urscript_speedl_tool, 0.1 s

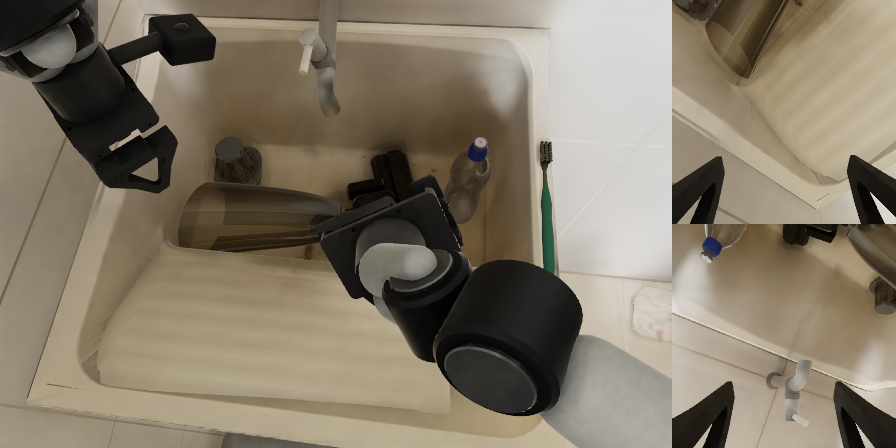R 23 451 223, 2 65 76, -91 33 -25, 63. L -215 408 262, 2 100 -2, 62 -3 -78, 76. Camera 811, -6 91 41, 100 6 0

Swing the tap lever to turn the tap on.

speedl(in_tool([-0.047, 0.023, 0.020, 0.05, -0.05, 0.02]), a=5) # right
rq_move(77) # right
speedl(in_tool([0.000, 0.000, 0.000, 0.00, 0.00, 0.00]), a=5) # left
rq_move(41) # left
